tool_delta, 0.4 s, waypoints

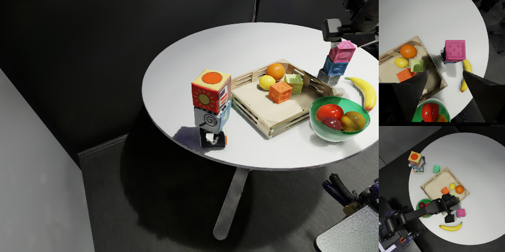R 449 379 669, 5 89 44, 100 -1 -9, 72. Camera 572, -7 72 69, 100 10 0

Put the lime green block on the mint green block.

R460380616500516502501
